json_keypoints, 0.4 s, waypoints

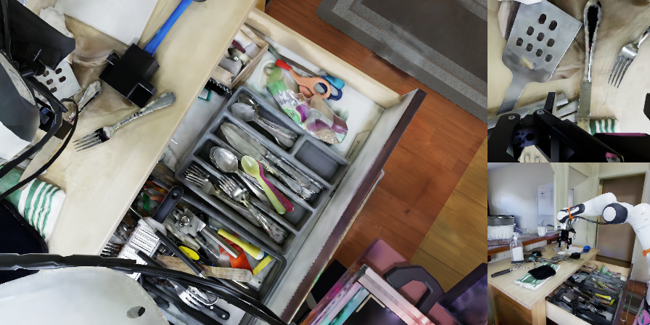R 714 -81 124, -1 12 -99, -99 -13 -1, 87. Camera 411 -227 750, 2 -1 -100, -75 -66 -1
{"arm": {"points": [714.8, -96.1, 242.9, 767.2, -74.5, 124.4, 661.0, -88.5, 123.3]}}

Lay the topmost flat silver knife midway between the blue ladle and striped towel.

{"arm": {"points": [716.6, -95.2, 244.3, 767.6, -76.9, 124.7, 661.5, -88.7, 125.3]}}
